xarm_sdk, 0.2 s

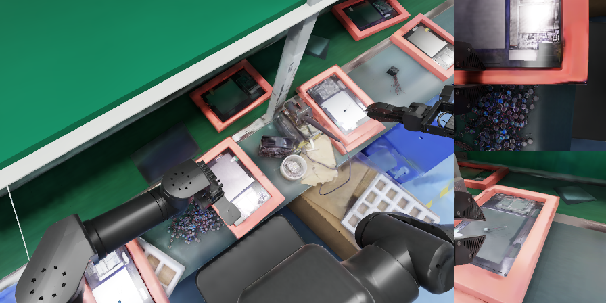R 267 -667 109, 74 18 -65, -61 -25 -76, 20. L 327 8 74, 0 0 -100, -9 100 0, 19. Camera 207 20 924, 26 -18 -95, -56 -83 0
right.set_servo_cartesian([267.0, -667.3, 109.3, -130.7, -4.1, -72.5])
right.set_gripper_position(159)
left.set_servo_cartesian([326.5, 7.9, 73.8, 180.0, 0.1, -174.9])
left.set_gripper_position(148)

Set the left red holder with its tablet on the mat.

right.set_servo_cartesian([266.9, -667.4, 109.2, -130.7, -4.1, -72.5])
right.set_gripper_position(155)
left.set_servo_cartesian([316.0, -16.6, 63.1, 180.1, 0.2, -178.9])
left.set_gripper_position(0)
